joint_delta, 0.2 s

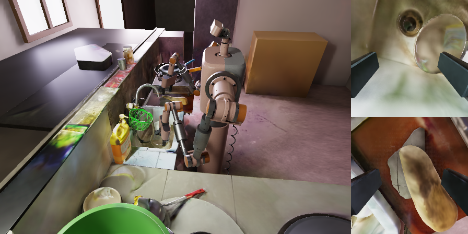R joints 120 -78 -82 -114 3 132 22, 390 -435 232, 20 -12 -97, -54 -84 0, 77. L joints -97 -100 154 -109 3 110 -87, 334 60 135, 16 -15 -98, 38 -90 20, 78. Camera 92 1125 1059, 12 -82 -56, -99 -14 0

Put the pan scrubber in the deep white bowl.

R500500500500500500500501 L458501464429446611552501
